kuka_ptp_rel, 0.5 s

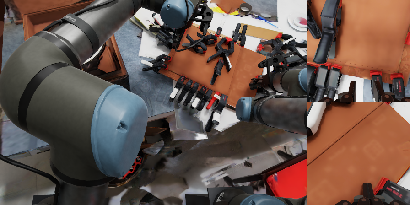R joints -97 -107 -138 4 95 -27, 494 -484 40, 53 1 -85, 30 -94 18, 0. L joints -117 -130 -63 -76 95 79, 622 -142 139, 3 5 -100, -96 28 -2, 29. Camera 82 -17 768, 41 -3 -91, -4 -100 2

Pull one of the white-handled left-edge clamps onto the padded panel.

L: PTP_REL {A1 7.92, A2 10.15, A3 -20.53, A4 10.32, A5 -4.38, A6 4.00}
L: GRIP(28.1)
